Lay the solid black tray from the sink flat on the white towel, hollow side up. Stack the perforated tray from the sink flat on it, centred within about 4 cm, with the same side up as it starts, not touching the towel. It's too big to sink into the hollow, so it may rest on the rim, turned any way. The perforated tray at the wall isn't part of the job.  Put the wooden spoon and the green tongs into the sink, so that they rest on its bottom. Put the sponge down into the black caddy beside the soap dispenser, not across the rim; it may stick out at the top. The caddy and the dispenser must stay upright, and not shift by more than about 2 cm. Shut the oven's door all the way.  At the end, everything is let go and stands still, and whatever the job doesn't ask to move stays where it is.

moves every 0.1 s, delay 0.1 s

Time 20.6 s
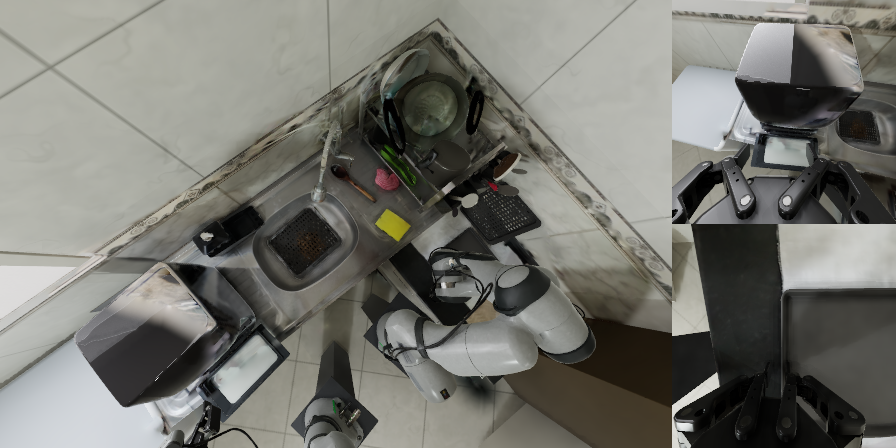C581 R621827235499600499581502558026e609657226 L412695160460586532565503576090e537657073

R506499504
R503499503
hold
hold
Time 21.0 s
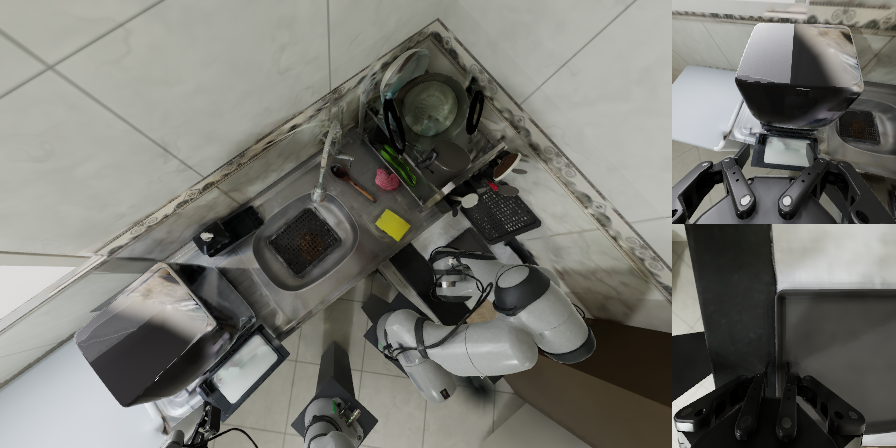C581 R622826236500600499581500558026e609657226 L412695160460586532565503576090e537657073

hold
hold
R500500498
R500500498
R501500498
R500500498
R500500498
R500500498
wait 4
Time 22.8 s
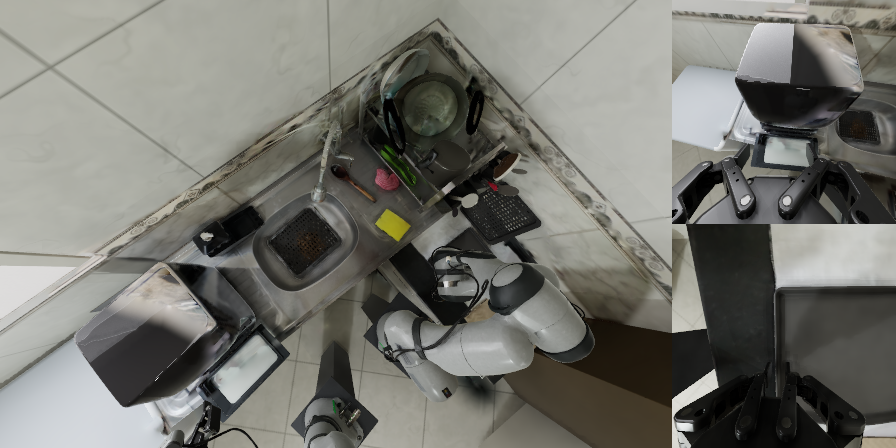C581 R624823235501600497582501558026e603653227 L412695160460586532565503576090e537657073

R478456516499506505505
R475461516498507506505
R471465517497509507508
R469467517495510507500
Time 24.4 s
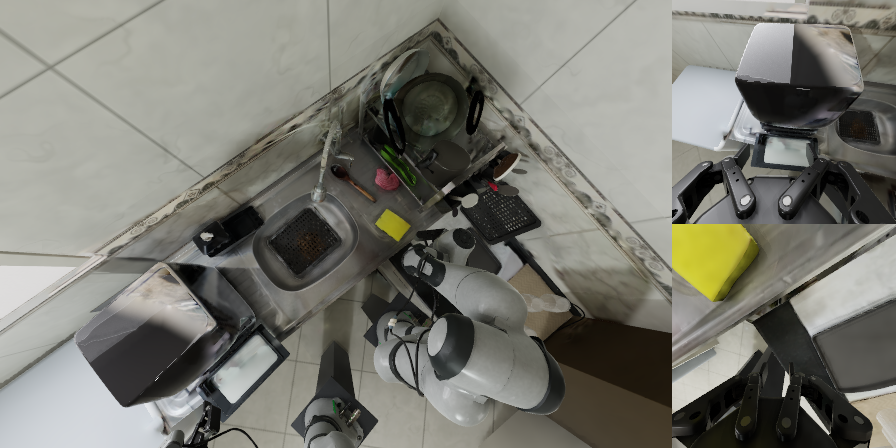C581 R585795254494598482599508509038e566631209 L412695160460586532565503576090e537657073

R436477517498519494500
R433476517499520493500
R429475516500521493500
R426474515501522494500
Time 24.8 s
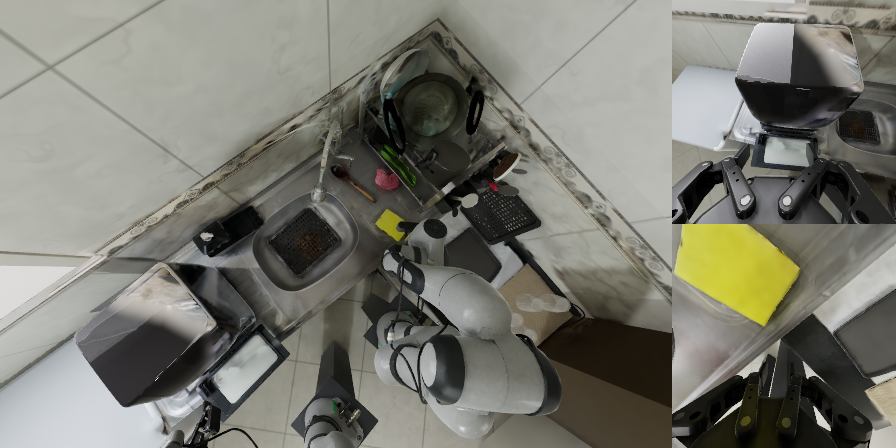C581 R565790259497598480599501488038e563630205 L412695160460586532565503576090e537657073

R423474514503522495500
R422473514504523495500
R421474513505522495500
R421475512506522495500
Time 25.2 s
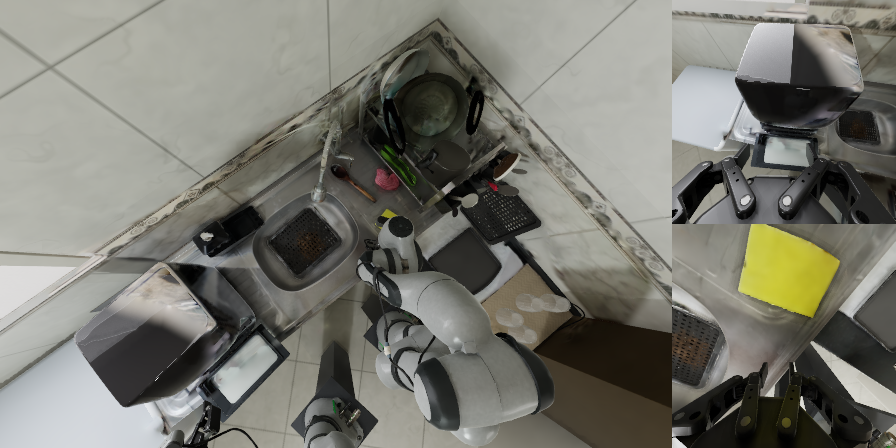C581 R541785263501599484594494466038e559629201 L412695160460586532565503576090e537657073

R420480509506522496500
R420484508506522496500
R421495506505520497500
R422506505504519497500
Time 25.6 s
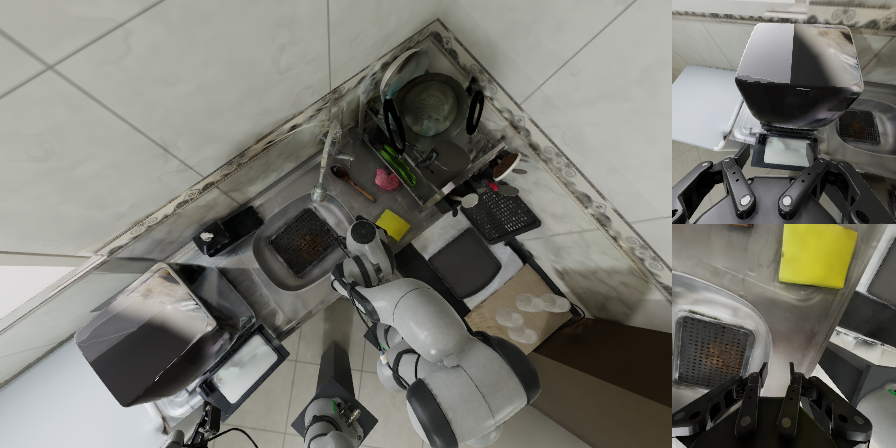C581 R517780264504600491583492445038e554629199 L412695160460586532565503576090e537657073

R429524502502517497500
R435539499501514497500
R443552497499511498500
R449560496498509498500
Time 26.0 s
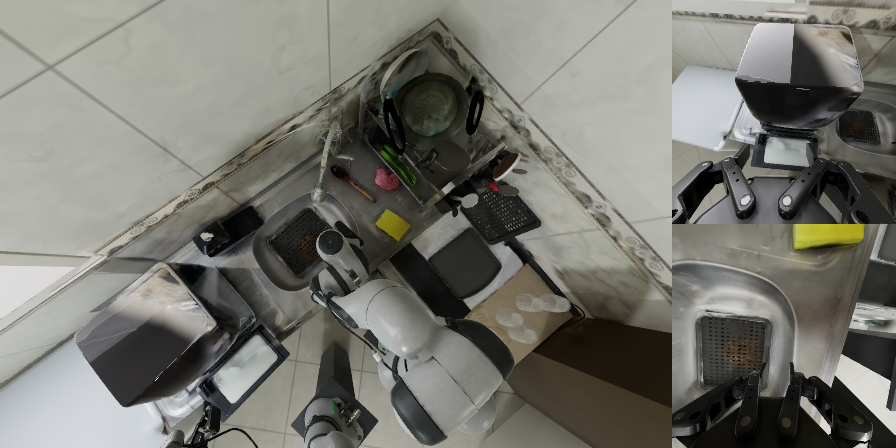C581 R497783261505600495572494431038e546631205 L412695160460586532565503576090e537657073

R459558498498507498500
R467553500499505498500
R475546503499503498500
R481540505
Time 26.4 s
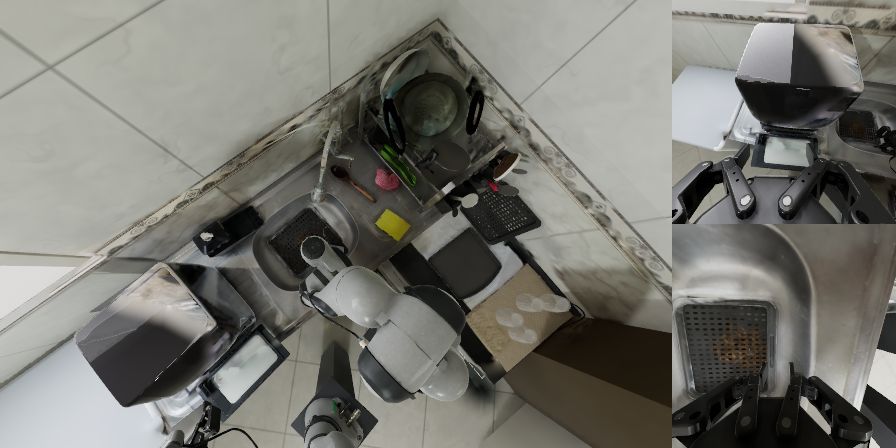C581 R486799257505600493566491425038e532637218 L412695160460586532565503576090e537657073

R487537508
R492537509
R495533509
R496529508
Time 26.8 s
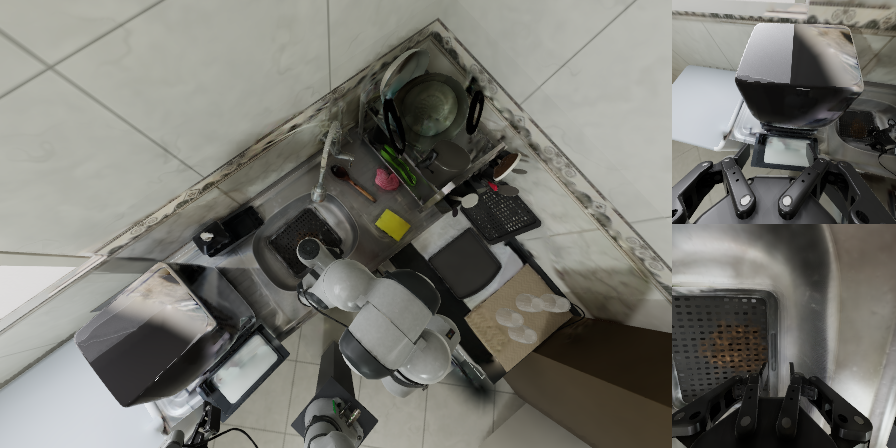C581 R483808257506600493565491425038e525643224 L412695160460586532565503576090e537657073

R495520508
R495513508
R495507508
R496505508
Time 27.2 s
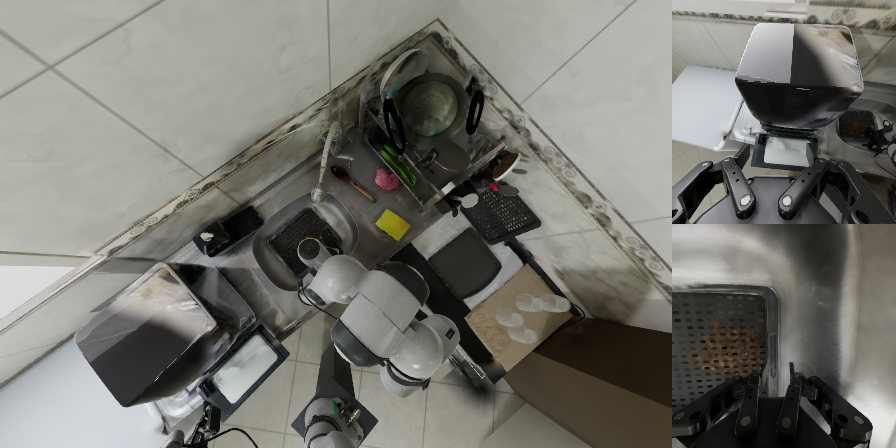C581 R483813257506600492565490425038e521647228 L412695160460586532565503576090e537657073

R496504507
R497504507
R497505505
R498505503
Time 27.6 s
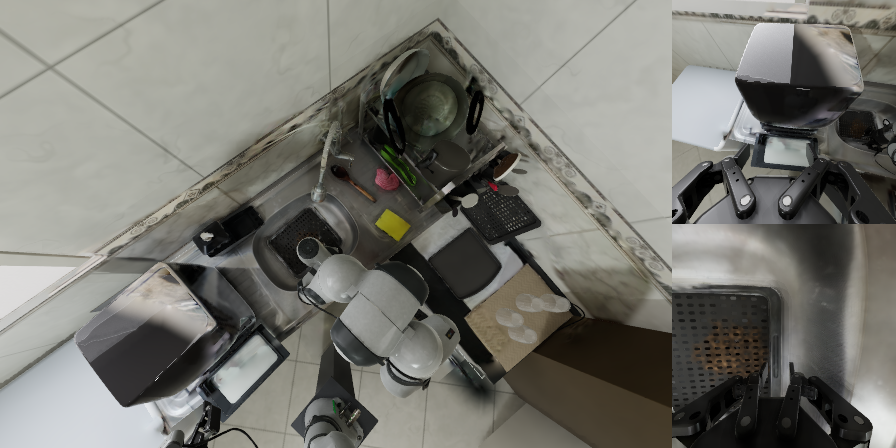C581 R483813258506600493565491425038e521647228 L412695160460586532565503576090e537657073

R499504501
R500502501
hold
hold
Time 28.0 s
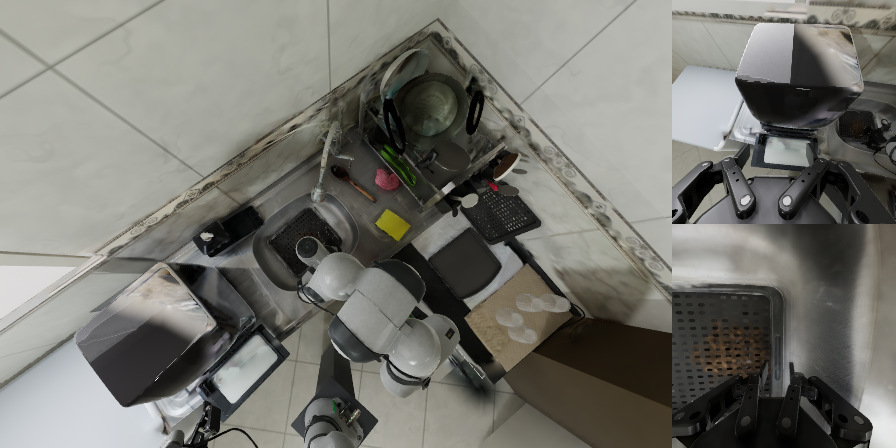C581 R482815259507600493565490425038e520648229 L412695160460586532565503576090e537657073

R500498500
R500498499
R500498499
R500498499
R500498499
R500498499
R500498499
R500503500
R500508500
R500508500
R500512500
R500515500
R500517501
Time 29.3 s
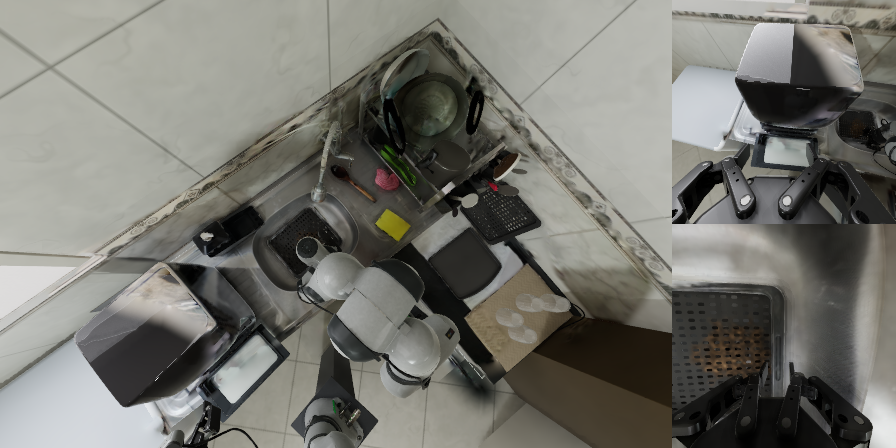C581 R482816259506600493566491425038e520649230 L412695160460586532565503576090e537657073

R500515501
R500514502
R499512502
R499511503
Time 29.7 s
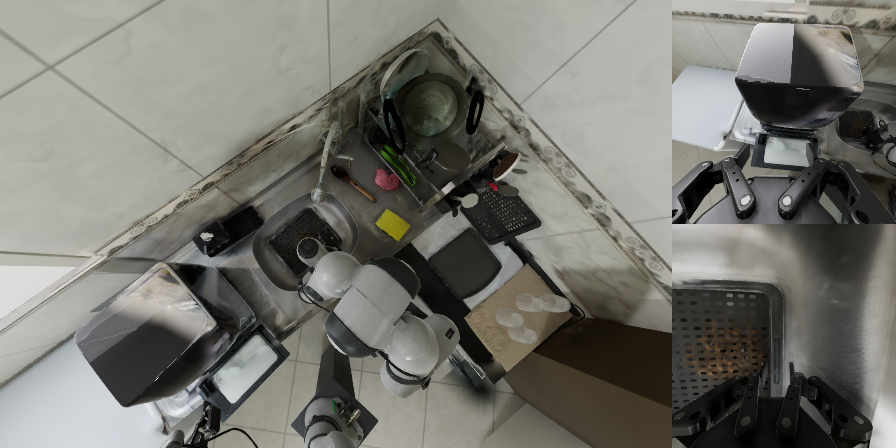C581 R482818259506600493565491425038e518651231 L412695160460586532565503576090e537657073

R499510502
R499510502
R499510502
R499510502
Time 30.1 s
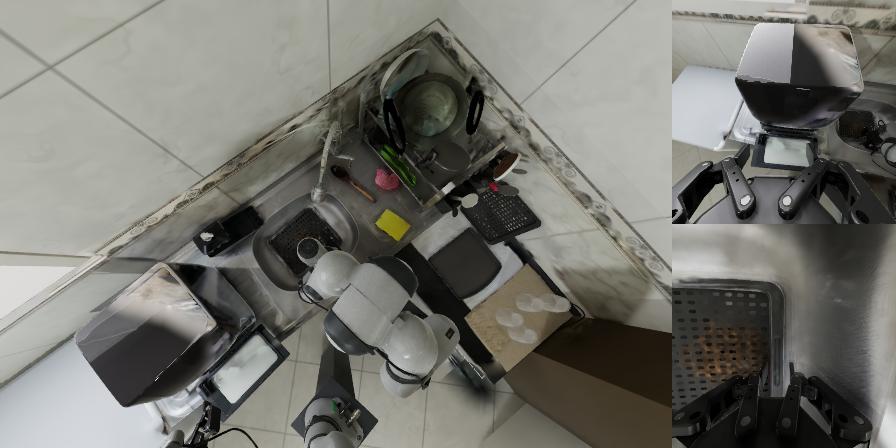C581 R482820259506600493565491425038e517652232 L412695160460586532565503576090e537657073

R499510502
R499509502
R500508502
R500507502
